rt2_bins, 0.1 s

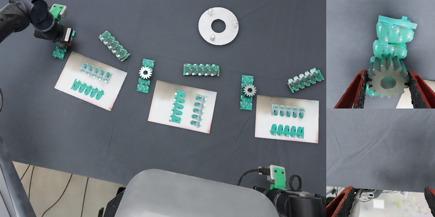R 134 -252 76, -2 7 -100, -2 -100 -6, 70. L 507 445 29, -1 1 -100, -2 -100 -1, 42. Camera 213 51 919, 15 3 -99, 17 -98 0

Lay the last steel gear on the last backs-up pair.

0 128 128 128 128 128 128 42 128 128 128 128 128 128 164
